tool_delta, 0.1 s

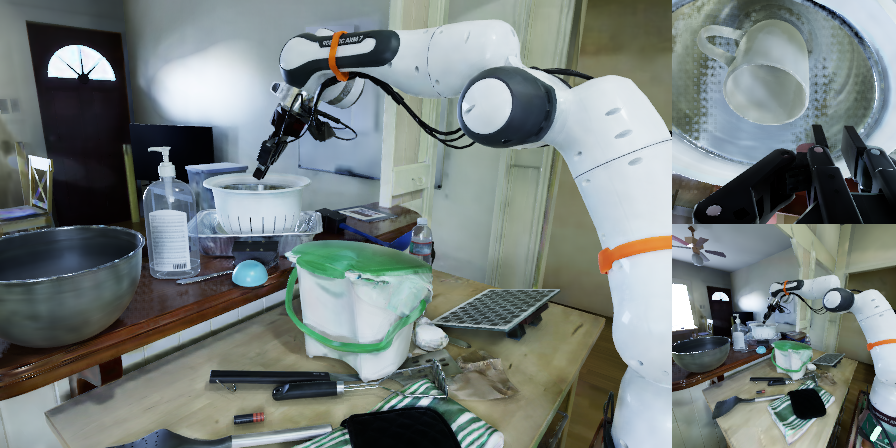R -174 165 1011, -49 87 6, -15 -2 -99, 20. Camera 518, 1 27 96, 100 -2 0

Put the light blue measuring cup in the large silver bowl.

R509504499500502502501
